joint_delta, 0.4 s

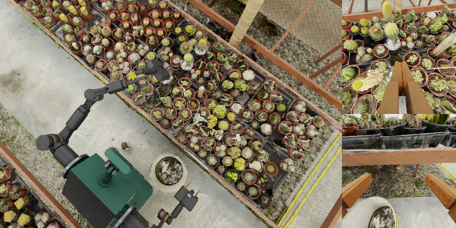R joints 108 -92 76 124 -29 -31 -156, 349 -430 727, 93 -1 -37, -2 -100 -2, 72. L joints -58 88 11 -35 -89 52 -24, 814 221 979, 69 -17 -70, -23 -97 1, 0. Camera 365 -195 2204, 18 16 -97, 66 -75 0

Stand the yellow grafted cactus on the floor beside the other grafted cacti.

R500500500500500500500499 L503476497466511497448541
